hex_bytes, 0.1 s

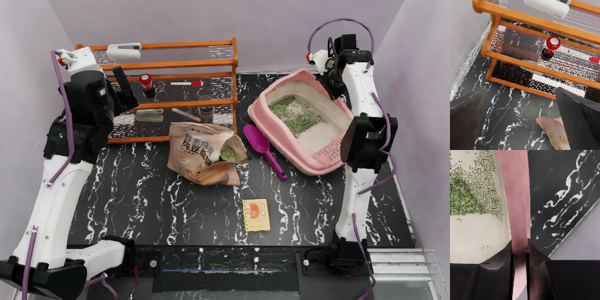R 367 808 698, 1 90 43, 77 -28 57, 11. L -296 578 498, -28 35 89, 94 -10 34, 87. Camera 934, -1 86 51, 100 1 0

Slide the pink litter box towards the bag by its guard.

79381E7E48088027F2FFF800800800800800800000
